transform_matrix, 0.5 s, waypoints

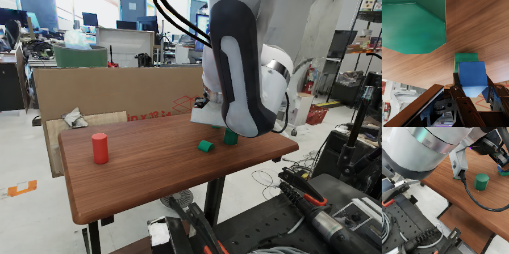R 630 -108 35, 55 -45 -71, 63 77 0, 29. Camera 115 314 275, 77 -49 -40, -51 -86 8
matrix: -0.548 0.635 0.545 0.630 0.449 0.773 -0.449 -0.108 -0.706 -0.001 -0.708 0.035; gripper: 0.029

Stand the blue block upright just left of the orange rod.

matrix: -0.547 0.635 0.546 0.630 0.449 0.773 -0.449 -0.108 -0.707 0.000 -0.707 0.068; gripper: 0.000
